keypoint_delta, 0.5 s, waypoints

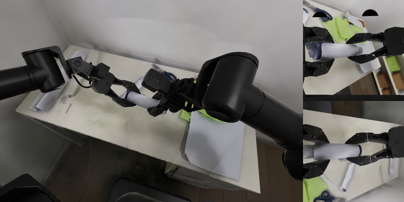R 7 538 292, -42 86 29, 37 -14 92, 46. L -69 540 322, 76 64 -9, -36 31 -88, 45. Camera 701, 0 87 50, 100 0 0

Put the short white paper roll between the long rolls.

R500500500488505469512495531 L500499500502498504498502495
